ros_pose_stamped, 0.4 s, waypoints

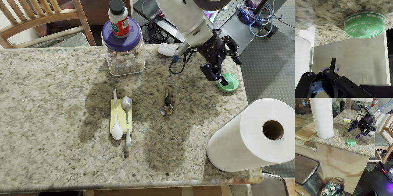R 360 358 72, -8 83 -55, -100 -10 0, 86. Camera 792 382 733, -26 -25 -93, -67 74 0
pose: {position: {x: 0.3603, y: 0.3576, z: 0.0718}, orientation: {x: -0.652, y: 0.591, z: 0.351, w: 0.321}}
gripper: {position: 0.0864}

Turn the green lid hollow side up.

pose: {position: {x: 0.3522, y: 0.3518, z: 0.0580}, orientation: {x: -0.654, y: 0.594, z: 0.347, w: 0.315}}
